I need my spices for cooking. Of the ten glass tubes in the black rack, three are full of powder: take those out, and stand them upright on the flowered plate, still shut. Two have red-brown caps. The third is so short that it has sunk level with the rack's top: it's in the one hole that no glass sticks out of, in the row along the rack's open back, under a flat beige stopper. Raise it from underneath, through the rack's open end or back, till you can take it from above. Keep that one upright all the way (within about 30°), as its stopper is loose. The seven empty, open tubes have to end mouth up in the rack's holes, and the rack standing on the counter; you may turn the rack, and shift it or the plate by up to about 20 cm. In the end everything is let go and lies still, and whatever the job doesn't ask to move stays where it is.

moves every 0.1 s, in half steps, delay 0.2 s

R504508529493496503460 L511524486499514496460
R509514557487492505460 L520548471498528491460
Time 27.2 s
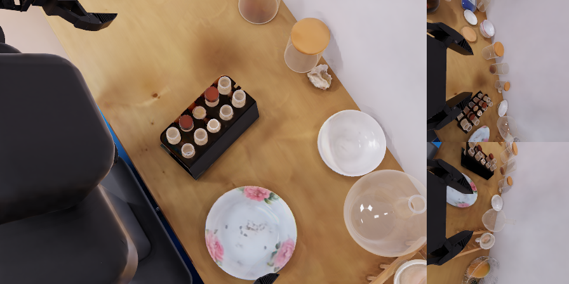C577 R540741239555557561574501433094e427705176 L457742378579558520524501403095e348703308

R506514601483482505460e647564469 L526584454492540488460e482486566
R499520626478480508464e696590501 L532598445493548486467e495506587
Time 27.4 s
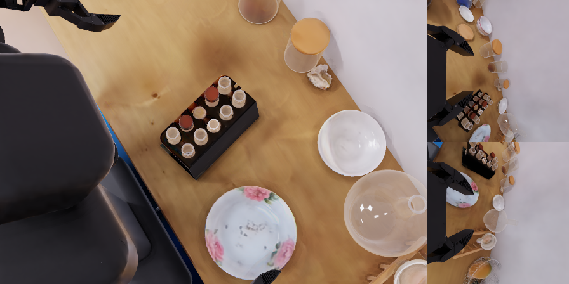C577 R540743242553560559574500433084e433707174 L459744377582555514517501401082e347703310

R480520637476478507480 L530610441493550486483
R470516639478476506489 L536604444491550484491
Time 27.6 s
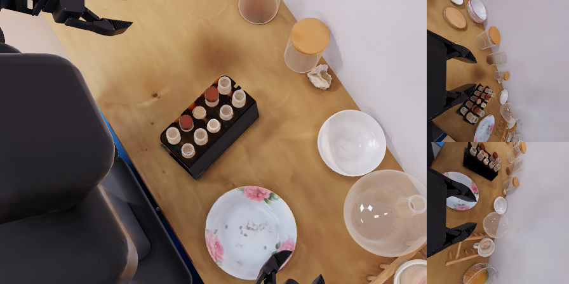C577 R540747252548567557578498437055e448715173 L463752372586551500501499400054e346703316

R452516637480474508500 L537602446493552484500
R444532625467478512500e750472563 L539600449495552485500
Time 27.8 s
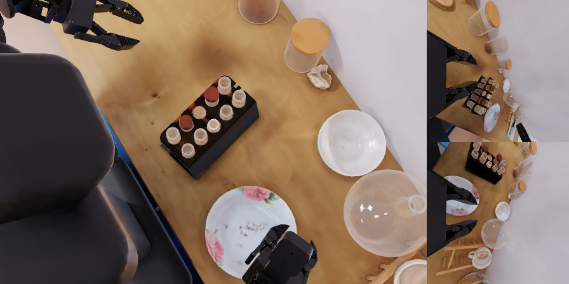C577 R538749265542573554582495443043e467724178 L466763365587546482481497402044e348707325

R419536637454470517500e787444602 L541600449493550484500
R399540643438462522500e802422652 L543600452493550482500
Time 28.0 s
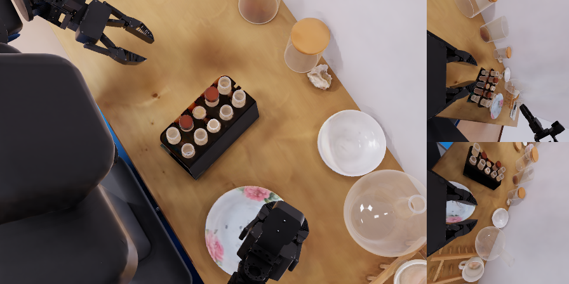C577 R535751275538574555585495447040e479726182 L469773359584540464462496407042e355714333

R386554628424460523500e793396693 L539584461497542485500
R387570603409460518500e767366730 L535568470496534489500
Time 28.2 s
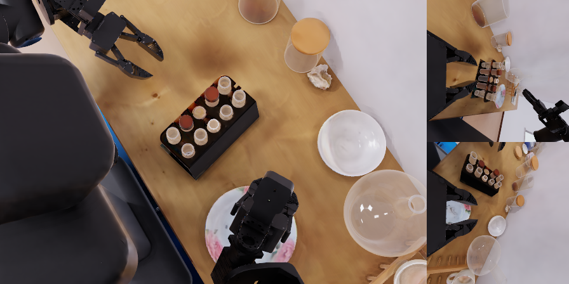C577 R529751287532576557589497454040e493726187 L473782352578534448445497416042e365722340

R389582581401460513500e717352755 L521536486497518493500
R395586572401462504500e658354775 L512512500
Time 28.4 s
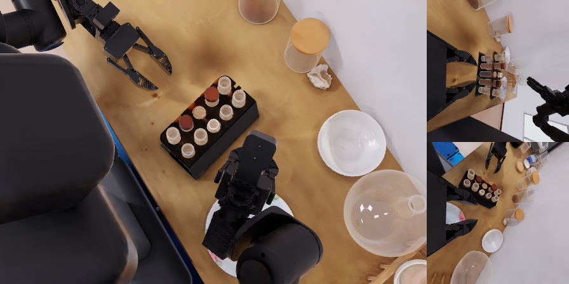C577 R518751301519581556593503464040e509723199 L476791348571529436433499426042e377729344

R404582568407464497500e592364778
R412572570422466494500e529380767
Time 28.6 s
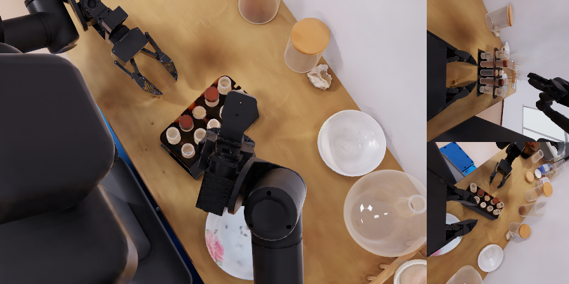C577 R506754311506590544597506475040e523716216 L478793347569527432430500429042e384732345

R441548561449476492500e486410699
R459526549474486497500
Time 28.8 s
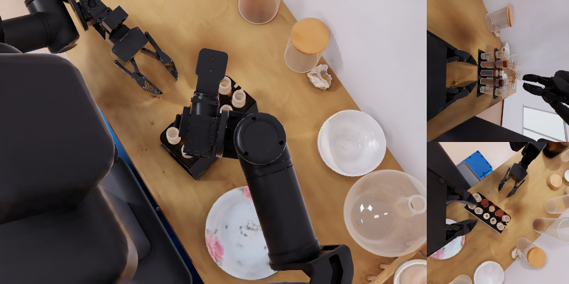C577 R494761318499598518599503487040e529706239 L478793347569527432430500429042e384732346

R481512523490494500500
R494504507e497486516
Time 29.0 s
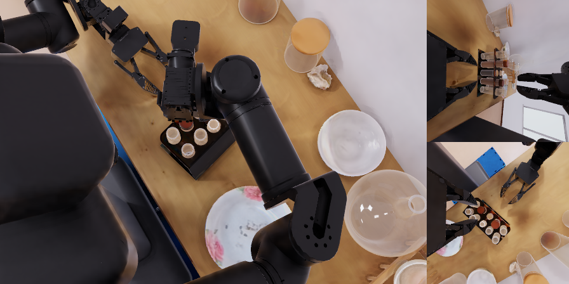C577 R488765324500600503600500495040e528698258 L478793347569527432430500429042e384732346

R504502499e504490503
R504500501
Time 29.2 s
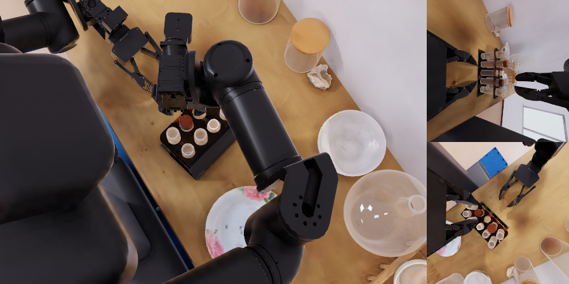C577 R486766326500600500600500496040e526696263 L478794347569527432430500429042e384732346

hold
hold
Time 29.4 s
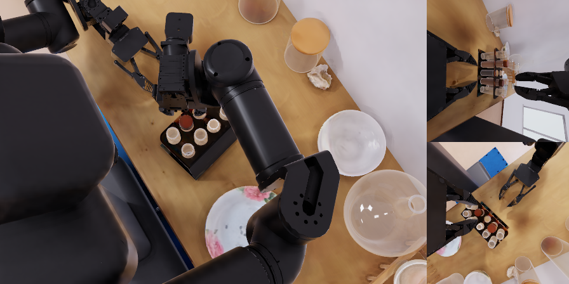C577 R486766326500600500600500496040e526695263 L478794347569527432430500429042e384732346

R500530498500502500500
R501558496
R495560493e496508499
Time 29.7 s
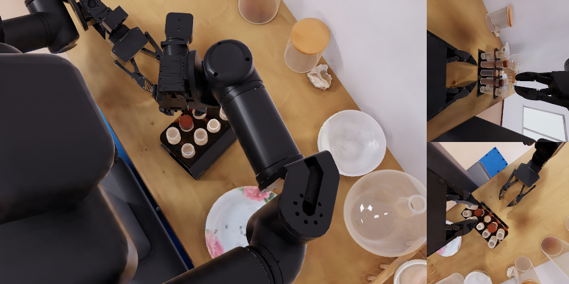C577 R487767326500600500600500496040e526696263 L478794347569527432430500429042e384732346

R495550495498502502500e499496504
R504542499
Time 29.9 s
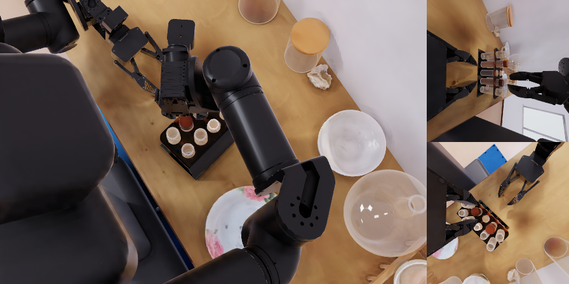C577 R487774326500600500600500495040e525699262 L478794347569527432430500429042e384732346

R502542498
R498526498500500500460
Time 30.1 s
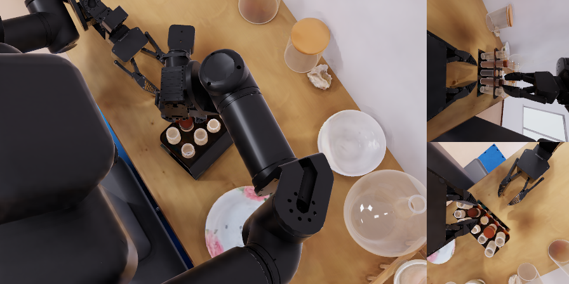C577 R487778326500600500600500495040e524698263 L478794347569527432430500429042e384732346

R496510497500500500460
R496500499500500500470
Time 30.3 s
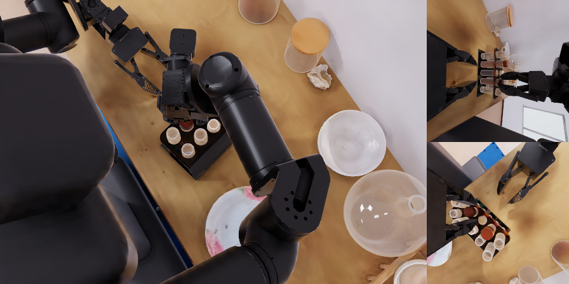C577 R487782326501600500600499495035e524700263 L478794347569527432430500429042e384732346

R498500500500502500473
R498502500500500502473
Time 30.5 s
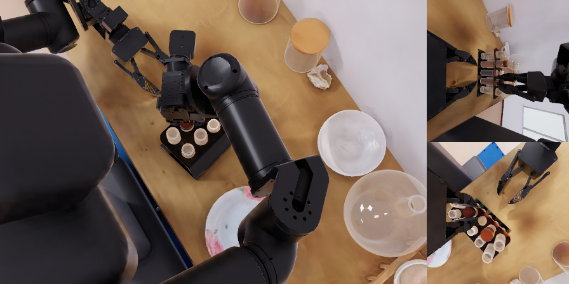C577 R487782325501600500600499495028e523700263 L478794347569527432430500429042e384732346

R498502500500500502473
hold
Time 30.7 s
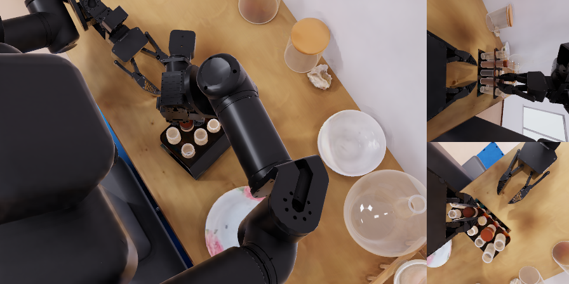C577 R487782325501600500600499495028e523700263 L478794347569527432430500429042e384732346

hold
hold
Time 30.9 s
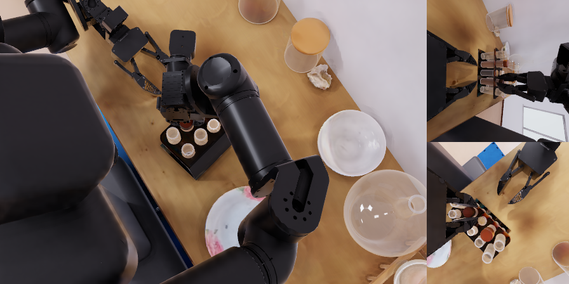C577 R487782325500600500600500495028e523700263 L478794347569527432430500429042e384732346

R500472500
R500444500
R500414502
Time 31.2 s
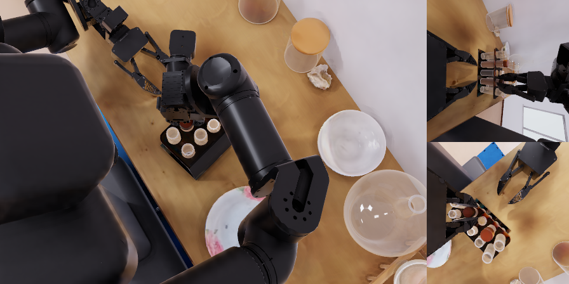C577 R487782325500600500600500494028e524700263 L478794347569527432430500429042e384732346

R501402504
R501396506e535406509
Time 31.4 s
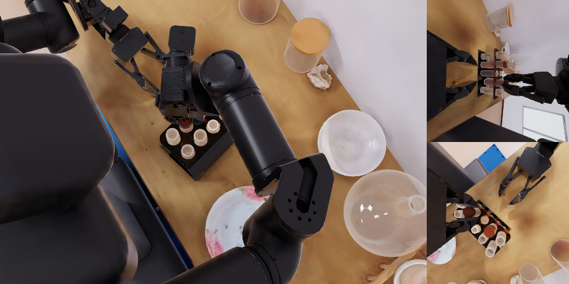C577 R487775325500600499600500494028e525697263 L478794347569527432430500429042e384732346

R503394505e533392511
R517404477
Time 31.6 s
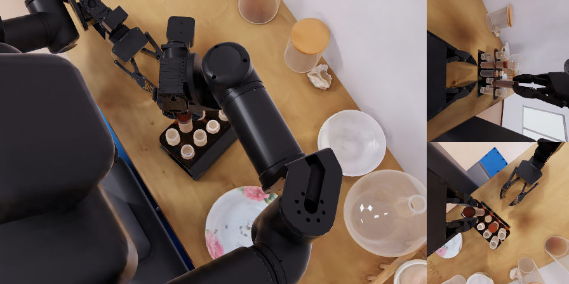C577 R486765325499600499600501494028e528690263 L478794347569527432430500429042e384732346

R530422451
R539452420
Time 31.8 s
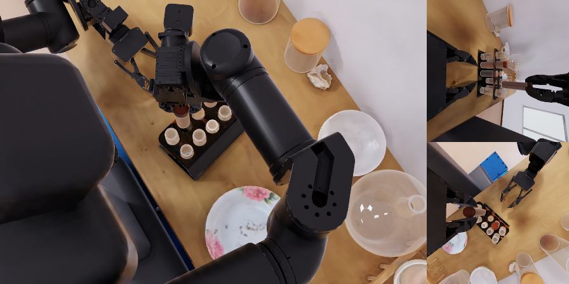C577 R486755324499600499600501494028e532681263 L478794347569527432430500429042e384732346

R547474399e548442404
R550490386e543442390
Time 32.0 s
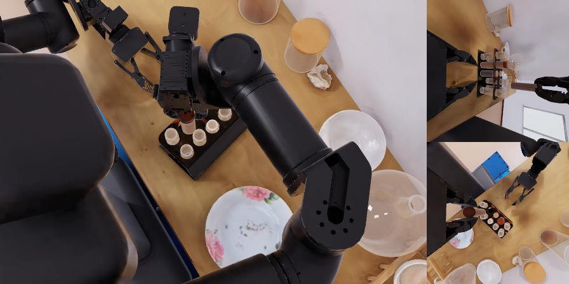C577 R490748318500600499600500494028e536675257 L478794347569527432430500429042e384732346

R554492386
R548498385
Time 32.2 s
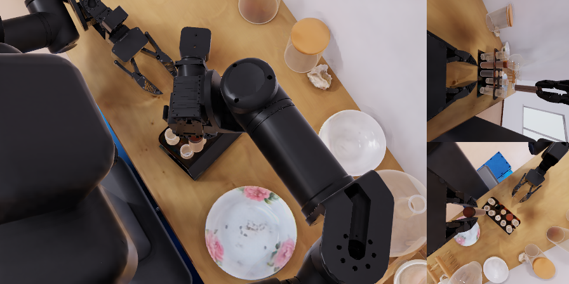C577 R495747307499600500600501494028e541671246 L478794347569527432430500429042e384732346

R548500387
R548508387e499490373
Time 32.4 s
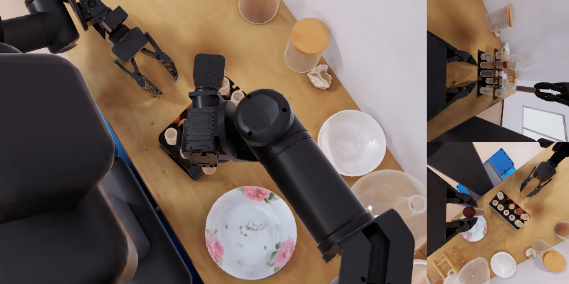C577 R500746295500600500600500494028e544668234 L478794347569527432430500429042e384732346

R546516387e487496373
R541534400
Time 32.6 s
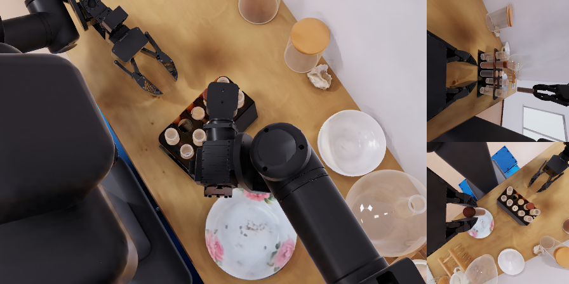C577 R506747284500600500600500494028e545668221 L478794347569527432430500429042e384732346

R534550413
R519574445
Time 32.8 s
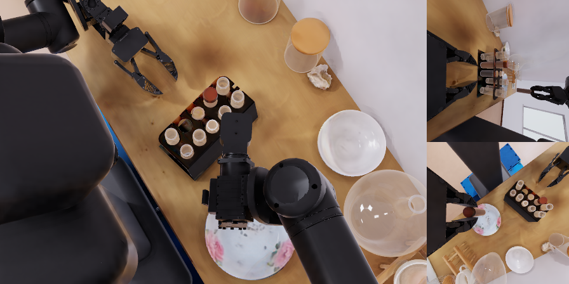C577 R511749273501600500600499495028e543668209 L478794347569527432430500429042e384732346

R508592473
R498586489
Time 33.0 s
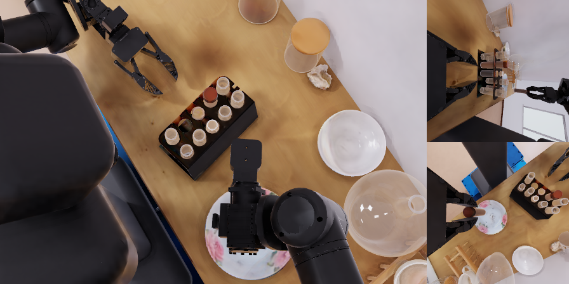C577 R514756265501600500600499495028e541672201 L478794347569527432430500429042e384732346

R495572493
R496538501
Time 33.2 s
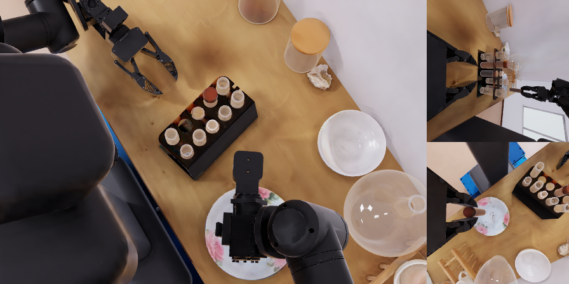C577 R515765263501600500600499495028e540677199 L478794347569527432430500429042e384732346

R496510501
hold
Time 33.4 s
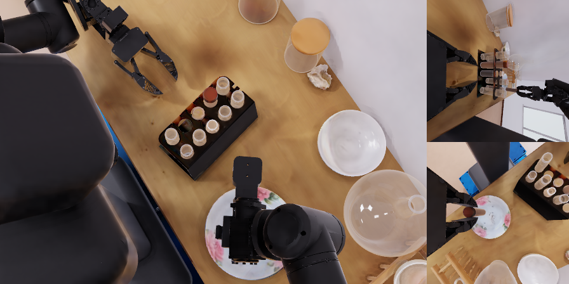C577 R515771262500600500600500495028e539680199 L478794347569527432430500429042e384732346

hold
hold
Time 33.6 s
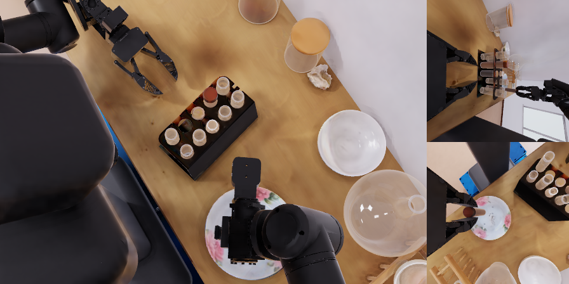C577 R515772262500600500600500495028e539681199 L478794347569527432430500429042e384732346

hold
R502520509
R501542515
R498542510
R497532505
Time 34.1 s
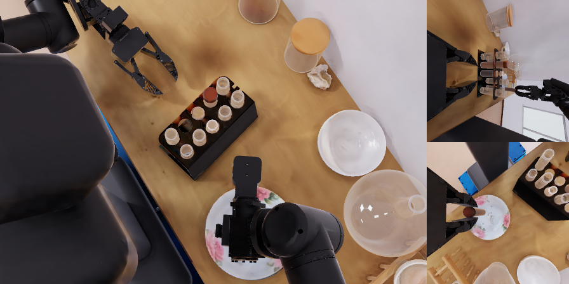C577 R515775264500600500600500495028e539682200 L478794347569527432430500429042e384732346

R500524502
R498520500
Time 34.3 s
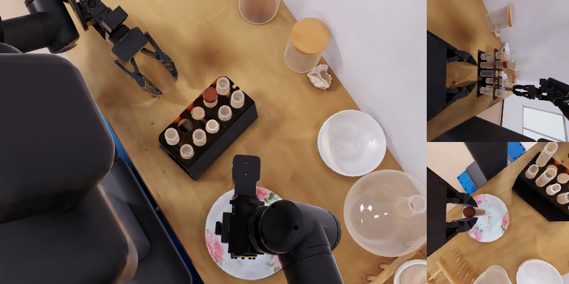C577 R515779265500600500600500495028e539684202 L478794347569527432430500429042e384732346

R498512498500500500515
R498506498500500500515
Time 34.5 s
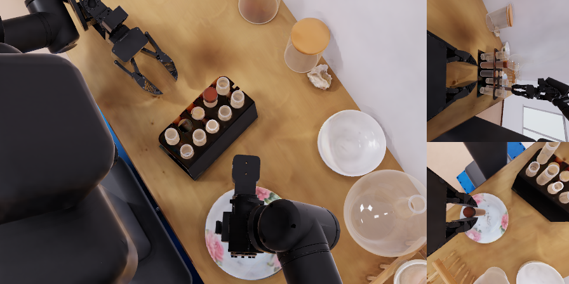C577 R515781265500600500600500494028e539685202 L478794347569527432430500429042e384732346

R498502498500500500513
R498500498500500500506
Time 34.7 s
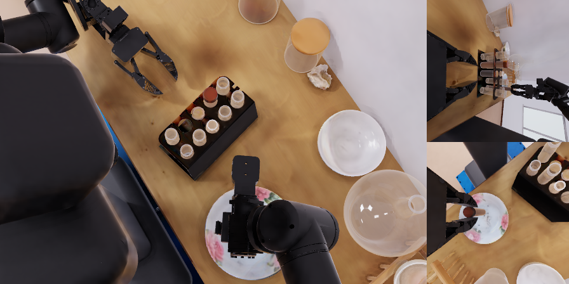C577 R515782265500600500600500494032e539686202 L478794347569527432430500429042e384732346

hold
hold
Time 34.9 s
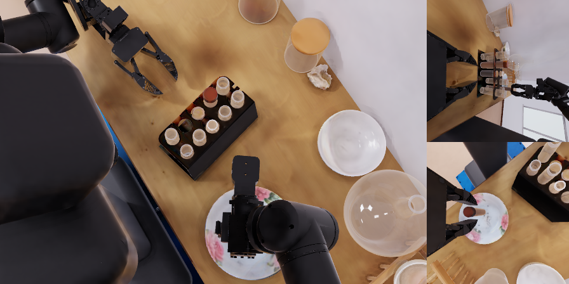C577 R515782265500600500600500494041e538686202 L478794347569527432430500429042e384732346

hold
hold
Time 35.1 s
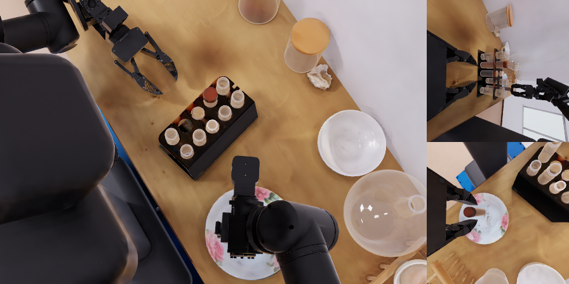C577 R515782265500600500600500494042e539686202 L478794347569527432430500429042e384732346

R500470500
R500440500
R500426522504500499500
R496424542509500498500
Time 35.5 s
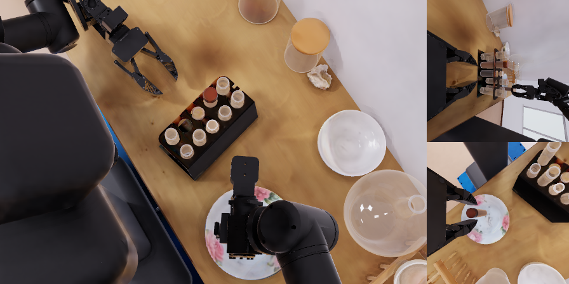C577 R514778264500600499600500494042e539684202 L478794347569527432430500429042e384732346

R487448573529502496500
R481476594548502494500
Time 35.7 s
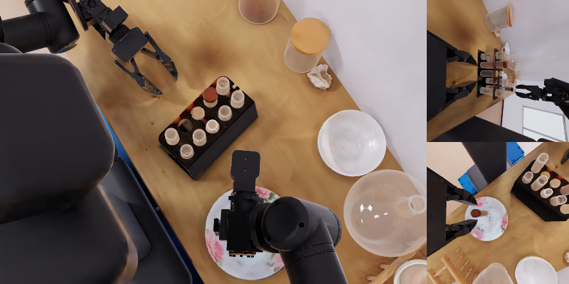C577 R514771267500600501600500494042e540681202 L478794347569527432430500429042e384732346

R465490603554502497500
R458494614554504497500e472560476
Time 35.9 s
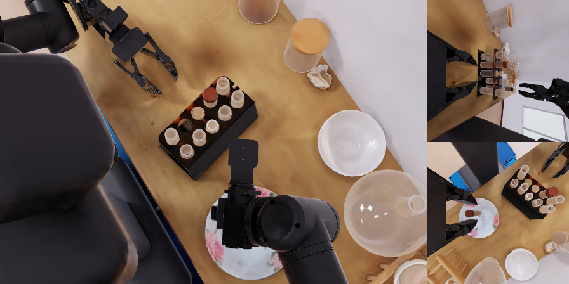C577 R513766276503599515600498493042e539681201 L478794347569527432430500429042e384732346

R456498616554504497500e470570486
R452500617555504499500
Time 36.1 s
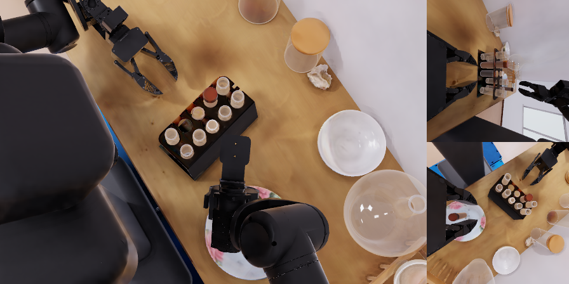C577 R511765287506594534600497491042e537685197 L478794347569527432430500429042e384732346

R452500613553502499500
R453502611551502500500
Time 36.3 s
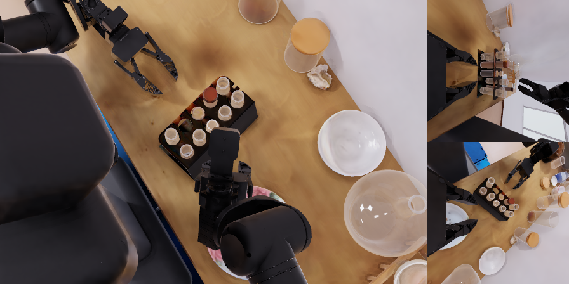C577 R507765300509584553599497489042e534692196 L478794347569527432430500429042e384732346

R461506590541502500500
R469510569531502500500e460568516
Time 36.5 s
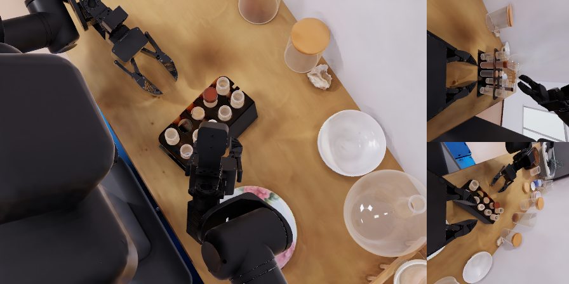C577 R503764313511571569599498487042e531699197 L478794347569527432430500429042e384732346

R485508536516502501500e472542507
R494506509
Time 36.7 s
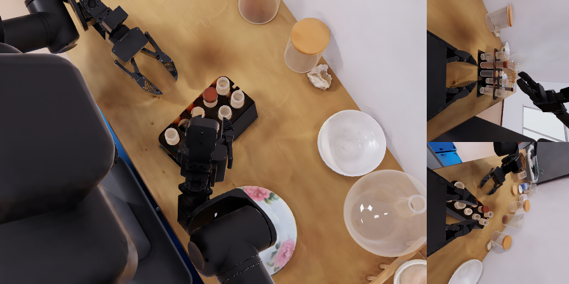C577 R500764322511561579599499487042e528705199 L478794347569527432430500429042e384732346

hold
hold
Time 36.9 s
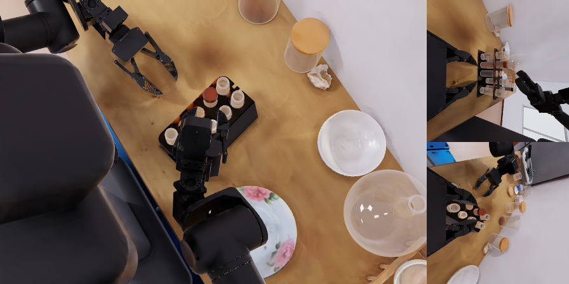C577 R498765324511557581599500486042e525709200 L478794347569527432430500429042e384732346

hold
R502512519
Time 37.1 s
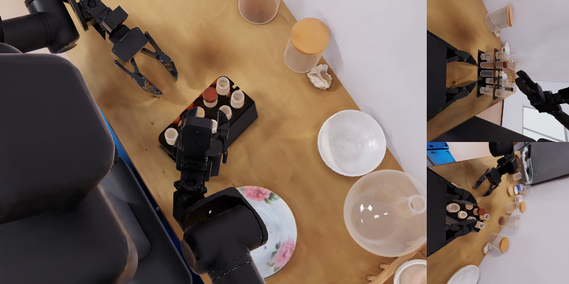C577 R498765325511557581599500486042e525709200 L478794347569527432430500429042e384732346

R505524538
R504530548500498500500
R506532548
